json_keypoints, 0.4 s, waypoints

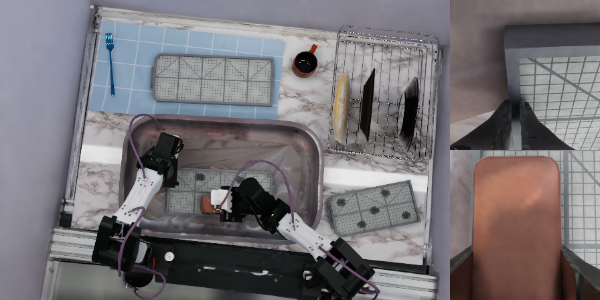R 179 75 52, -8 83 -55, 100 9 -1, 51. L 229 246 27, 6 -3 -100, 7 -100 3, 7. Camera 148 55 1505, 14 2 -99, 13 -99 0
{"right": {"points": [188.3, -24.1, 118.7, 143.5, 72.2, 52.6, 214.5, 78.3, 51.7]}, "left": {"points": [221.8, 249.6, 146.9, 230.1, 232.8, 27.6, 228.1, 259.5, 26.7]}}

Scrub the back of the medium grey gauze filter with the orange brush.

{"right": {"points": [193.6, -93.6, 111.1, 167.5, 1.4, 40.9, 198.7, 3.9, 39.7]}, "left": {"points": [223.7, 252.1, 137.0, 232.6, 241.2, 17.5, 231.0, 261.2, 17.2]}}
